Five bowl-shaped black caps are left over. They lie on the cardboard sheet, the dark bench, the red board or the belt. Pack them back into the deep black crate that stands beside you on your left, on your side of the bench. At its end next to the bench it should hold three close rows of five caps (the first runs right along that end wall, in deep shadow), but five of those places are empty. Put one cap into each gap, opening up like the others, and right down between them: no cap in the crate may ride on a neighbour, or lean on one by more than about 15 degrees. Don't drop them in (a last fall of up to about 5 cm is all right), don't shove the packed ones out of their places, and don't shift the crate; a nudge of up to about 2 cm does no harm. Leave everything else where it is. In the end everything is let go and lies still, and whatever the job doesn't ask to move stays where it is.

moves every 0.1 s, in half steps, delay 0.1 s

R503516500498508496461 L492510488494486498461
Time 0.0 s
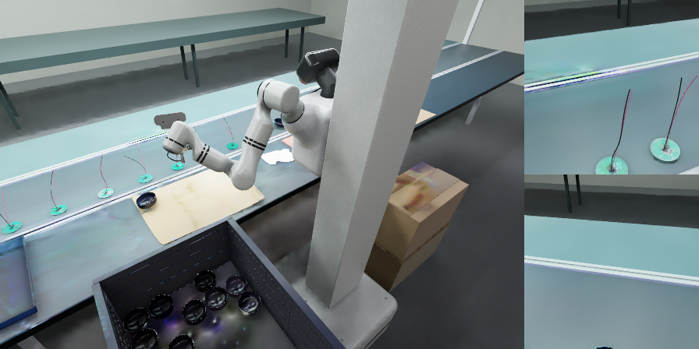C537 R554655621435557550562501579064e612644541 L418654492477558578596500529065e481636426

R503532500495514493461 L487520476487472497461
R501540496494516492473 L486528470485466495473
R504540498494518492492e498506480 L485528471487466494492
R503540497492518494500e507504482 L485528471487466494500
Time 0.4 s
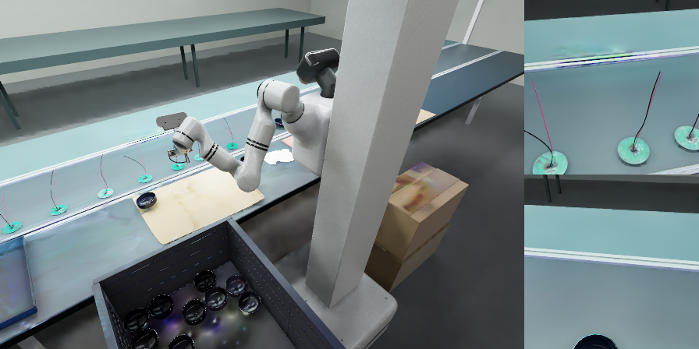C537 R554662621444562555570501571026e609645538 L415658487463566565587500550026e484638427

R510540501494518492500 L485526471487466494500
R508538499494516492500 L486526470488466492500
R503538497492516494500e498502490 L486524473488468490500
R501540496492518494500e505500494 L486526473488468490500
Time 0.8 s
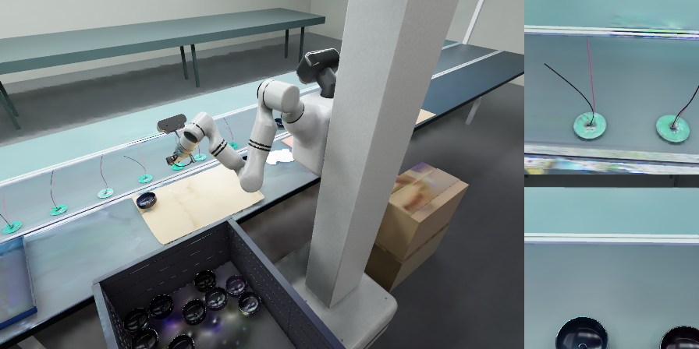C537 R556671621456569558580501560026e607646535 L411664479452575546569500573026e486640431

R510542498492518491500 L485524474489468491500
R510542498492518494500 L488524474491468489500
R502542494491516495500 L487522476491468489500
R504544493491516495500e504500501 L485522474492468488500
